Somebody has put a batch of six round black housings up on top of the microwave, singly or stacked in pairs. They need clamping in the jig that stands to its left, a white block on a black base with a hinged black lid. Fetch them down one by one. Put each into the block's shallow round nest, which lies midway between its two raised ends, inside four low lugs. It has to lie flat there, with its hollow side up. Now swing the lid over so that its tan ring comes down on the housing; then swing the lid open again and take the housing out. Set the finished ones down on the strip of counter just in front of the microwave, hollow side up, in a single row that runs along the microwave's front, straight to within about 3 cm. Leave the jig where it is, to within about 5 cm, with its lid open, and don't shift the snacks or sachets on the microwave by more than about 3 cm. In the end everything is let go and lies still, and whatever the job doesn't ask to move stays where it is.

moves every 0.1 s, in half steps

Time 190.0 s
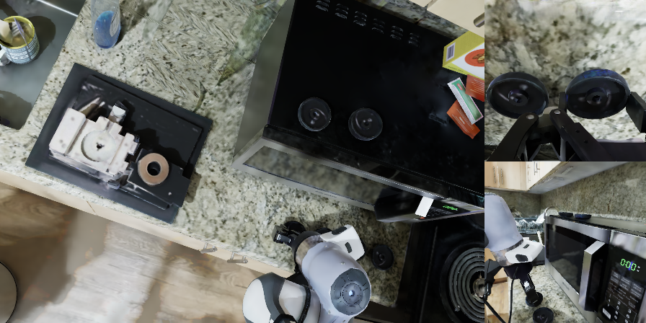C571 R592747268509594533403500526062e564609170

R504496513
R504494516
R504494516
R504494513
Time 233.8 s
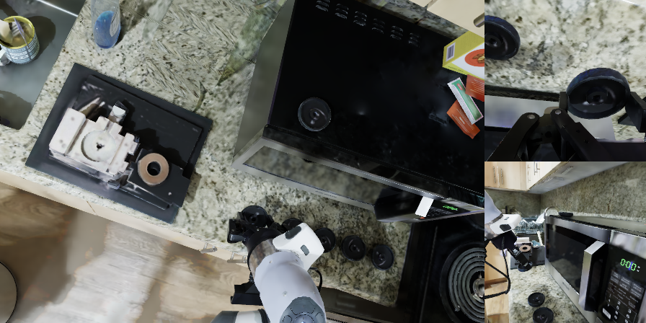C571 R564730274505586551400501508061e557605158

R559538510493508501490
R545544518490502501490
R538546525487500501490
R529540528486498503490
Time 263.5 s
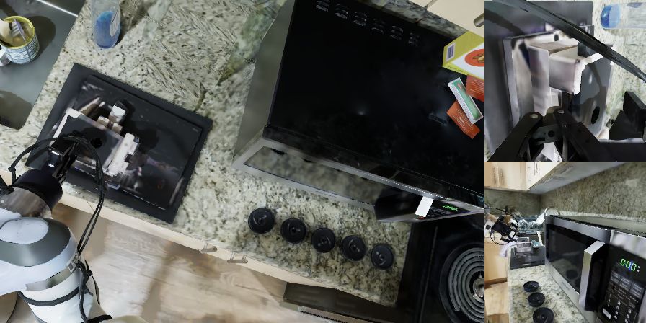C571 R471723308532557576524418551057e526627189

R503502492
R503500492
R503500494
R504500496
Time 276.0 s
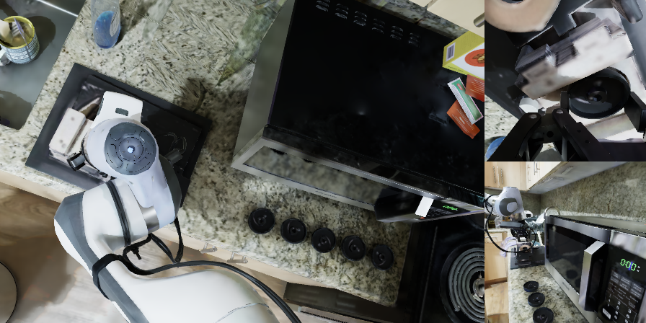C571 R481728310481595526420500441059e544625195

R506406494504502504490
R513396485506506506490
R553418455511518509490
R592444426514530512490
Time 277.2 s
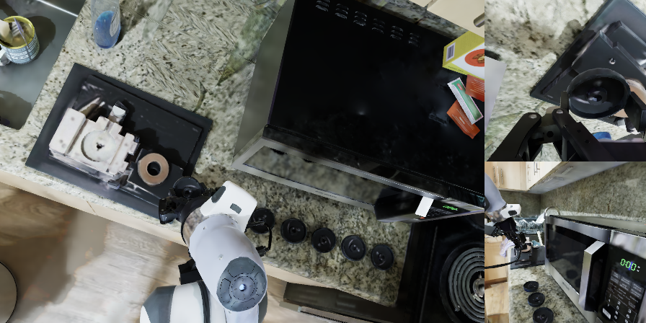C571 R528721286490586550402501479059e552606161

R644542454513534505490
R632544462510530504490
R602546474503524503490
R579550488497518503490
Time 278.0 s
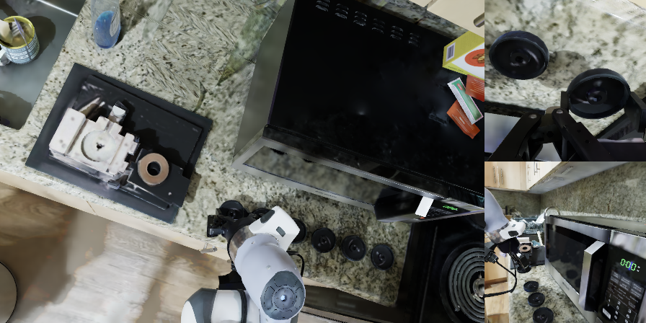C571 R553738278498590544400500495059e556608167

R508534520489502500490
R501528518490502501490
R498522516493504501490
R497520514494504503490
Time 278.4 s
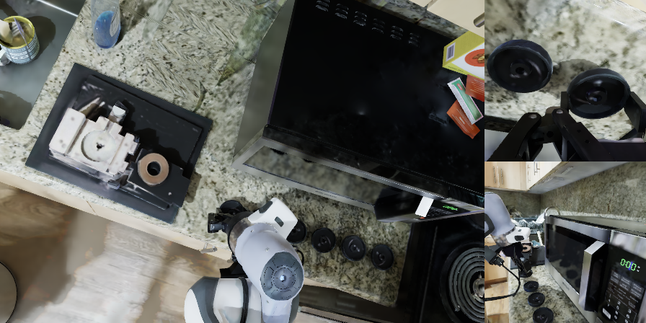C571 R553743279499592538400501495059e556609172

R497516511496504501490
R498512510
R498510510497504500490
R500508508
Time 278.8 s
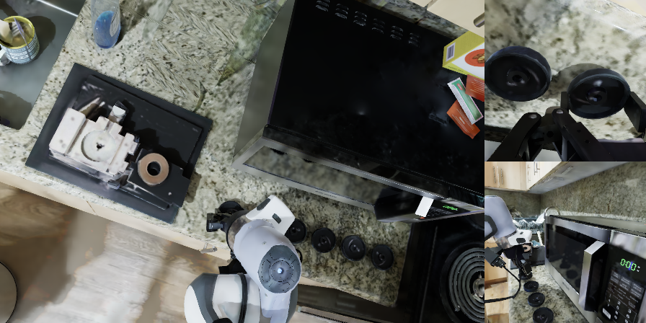C571 R553746279499594535400501495059e556610174

R498506510499504501490
R498506510499504501490
R498502510
R498498510
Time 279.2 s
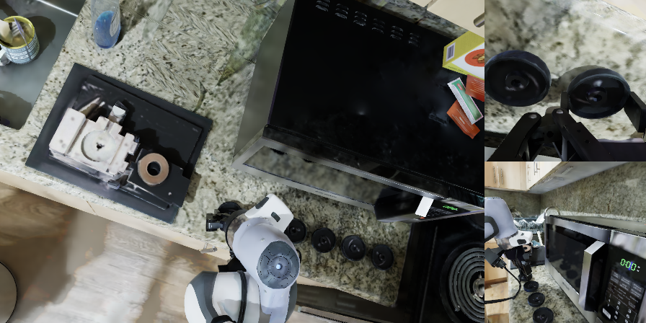C571 R553747279499594533400501495059e556611175

R500496511
R498496510
R498496510
R500496508
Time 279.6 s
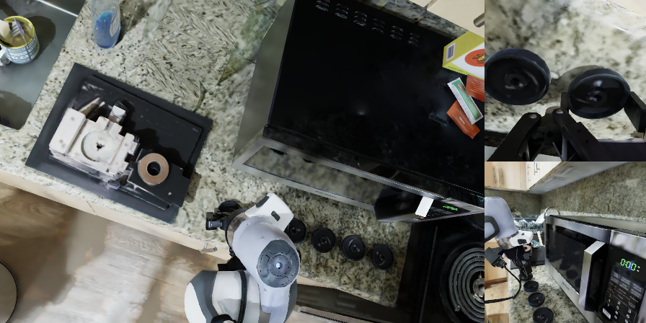C571 R553747279499594534400501496059e556611175

R500498506
R500498503
hold
hold
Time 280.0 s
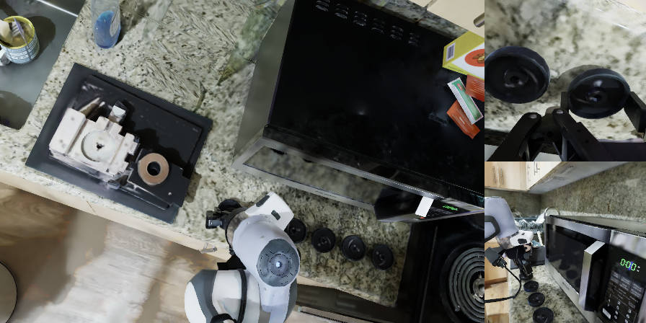C571 R553747280499594534400500497059e556611175

hold
R501500501500500500514
R501500501500500500511
R501500501500500500511
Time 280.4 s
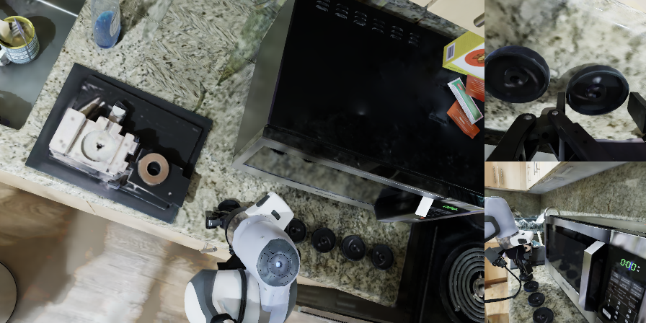C571 R553747280499594534400500497067e556611175

hold
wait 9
R500482497
R497466494
R496436487
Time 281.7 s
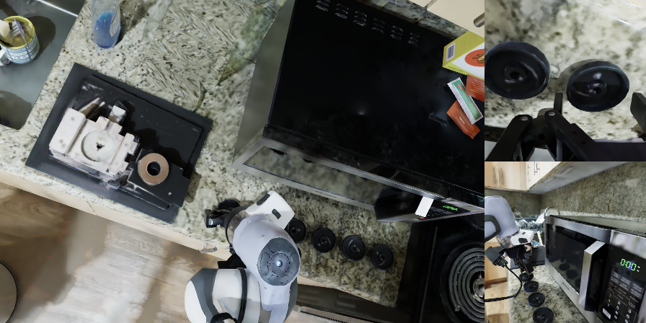C571 R553746281499594534400500497070e556610174

R496408479
R492376460
R487354443
R482350426
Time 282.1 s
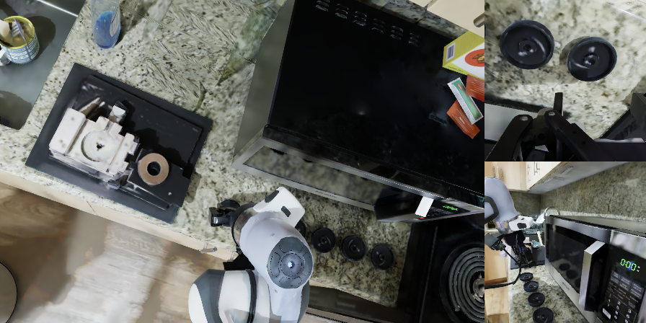C571 R553730280500594534400501496070e556606162

R476356412
R474378412
R474400417
R476430432
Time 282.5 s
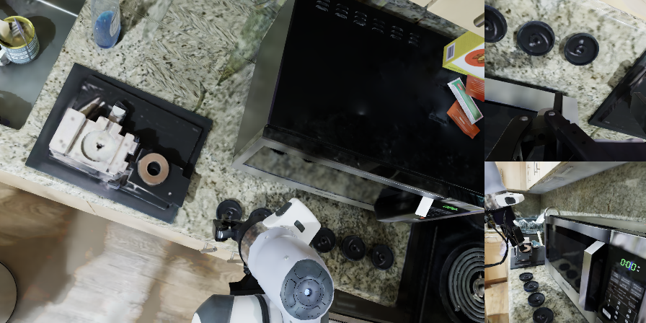C571 R552711271501594534400502496070e555603143

R479452446
R481476460
R482492470
R482500476
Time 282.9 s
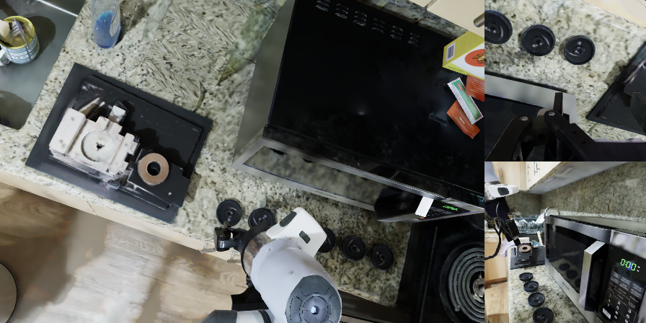C571 R552706268501594535400502497070e555603136

R482502478
R482502481
R482500481
R482498484
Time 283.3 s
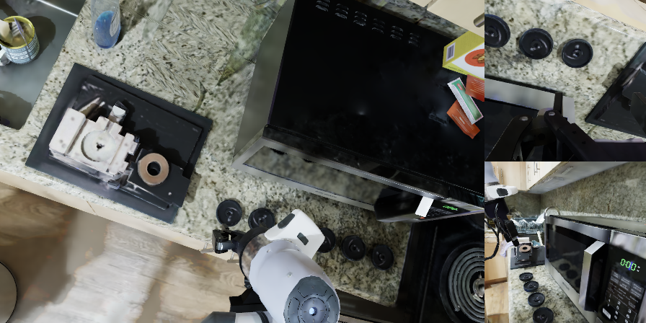C571 R551707267500594534400501497070e555603135

R488496487
R493496493
R499498496
hold
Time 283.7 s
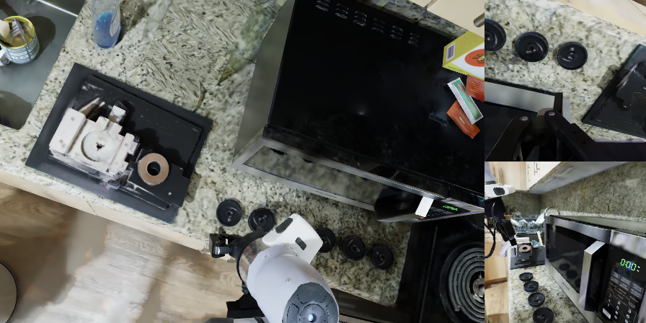C571 R549706265499594534400500497070e555603134

hold
R501502504
R501502504
R501502504
R501502504
R501502504
R501502504
R501502504
R501502504
R501502504
R501500504
R501500504
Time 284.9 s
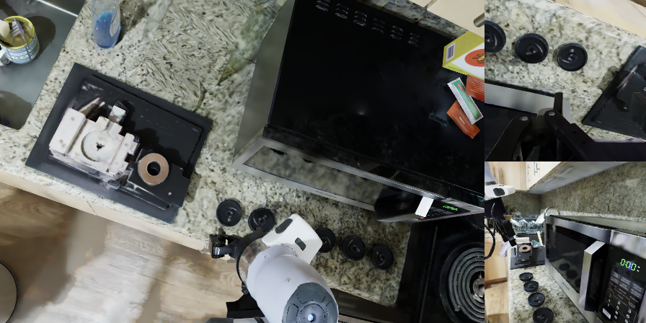C571 R549707265499594534400500497070e555603134

R501498504
R501498504
R501498504
hold
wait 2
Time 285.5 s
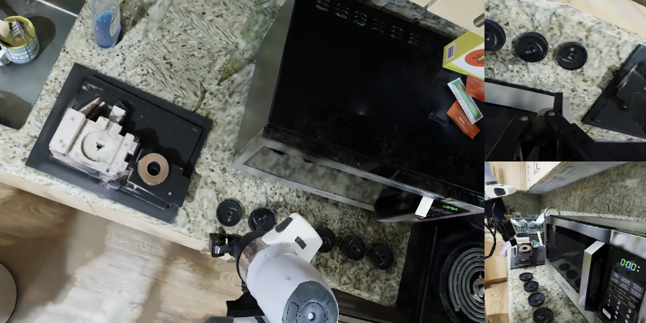C571 R549707265499594534400500497070e555603134

hold
hold
hold
hold
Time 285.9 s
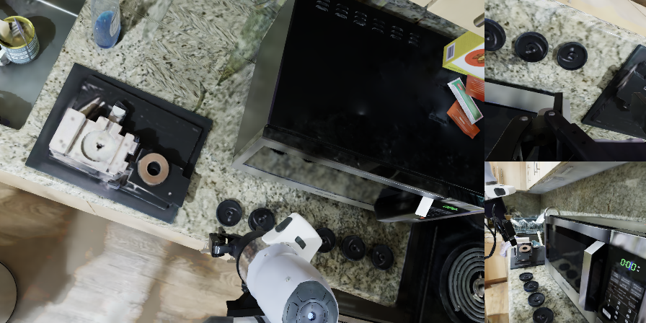C571 R549707266499594534400500496070e555603134

hold
hold
hold
hold
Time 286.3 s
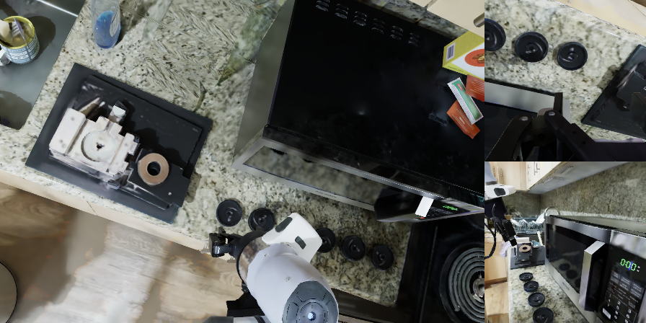C571 R549707266499594534400500496070e555603134

done
